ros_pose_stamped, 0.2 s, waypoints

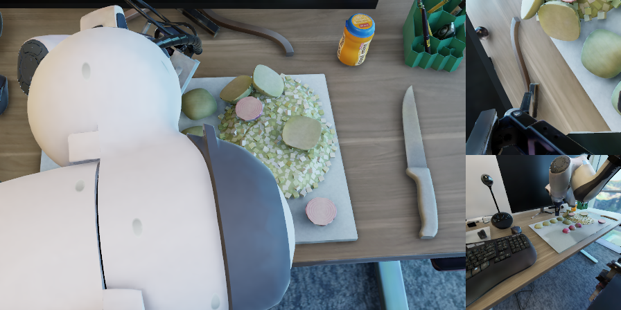R 802 27 104, 57 -47 -67, -49 45 -74, 89. Camera 152 -2 861, 54 -7 -84, -3 -100 6
pose: {position: {x: 0.8021, y: 0.0272, z: 0.1043}, orientation: {x: -0.375, y: 0.834, z: -0.364, w: 0.179}}
gripper: {position: 0.0886}

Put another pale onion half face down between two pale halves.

pose: {position: {x: 0.8078, y: -0.0289, z: 0.1065}, orientation: {x: -0.535, y: 0.759, z: -0.370, w: 0.026}}
